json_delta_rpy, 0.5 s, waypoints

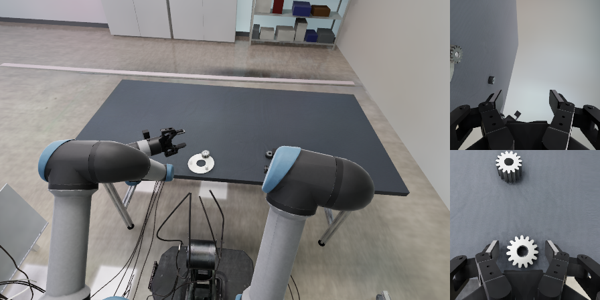R 685 -238 28, 45 0 -89, 0 -100 0, 62. L 695 219 209, 56 -83 -8, 17 2 98, 62. Camera -82 -15 947, 70 3 -71, 8 -100 3

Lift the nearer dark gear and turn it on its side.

{"right": {"position": {"x": -0.8, "y": 1.7, "z": -5.4}, "rotation": {"roll": 0.1, "pitch": 0.4, "yaw": 0.1}}, "left": {"position": {"x": -0.1, "y": 0.0, "z": 0.0}, "grip": 0.73}}
